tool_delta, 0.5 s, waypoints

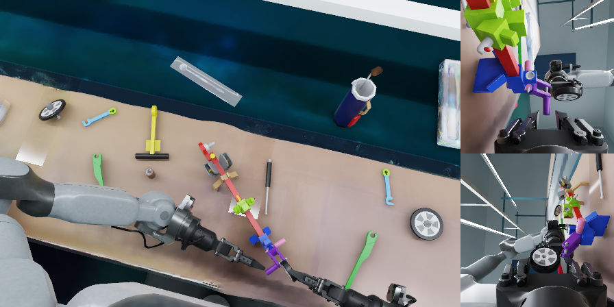R 139 923 4, -90 -1 43, 1 100 4, 51. L 70 962 18, 90 1 -43, -1 -100 -5, 29. Camera 1060, 0 96 29, 100 0 0

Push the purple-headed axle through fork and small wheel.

R500500500500500500489 L501500523500500500499
